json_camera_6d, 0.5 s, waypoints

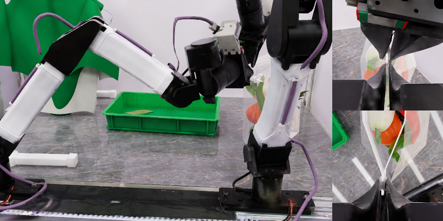R 221 -129 979, 31 63 71, 79 24 -56, 8. L 209 -101 969, 59 -41 69, 77 4 -63, 2. Camera 489, 0 -94 -35
{"right": {"position": [0.221, -0.129, 0.979], "rotation": [0.524, -0.737, 0.427, 0.792, 0.237, -0.562], "gripper": 0.008}, "left": {"position": [0.209, -0.101, 0.969], "rotation": [-0.231, -0.909, -0.347, 0.775, 0.044, -0.631], "gripper": 0.002}}

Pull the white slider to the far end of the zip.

{"right": {"position": [0.237, -0.137, 0.999], "rotation": [0.528, -0.738, 0.421, 0.789, 0.242, -0.565], "gripper": 0.000}, "left": {"position": [0.209, -0.100, 0.970], "rotation": [-0.235, -0.910, -0.340, 0.777, 0.035, -0.629], "gripper": 0.000}}
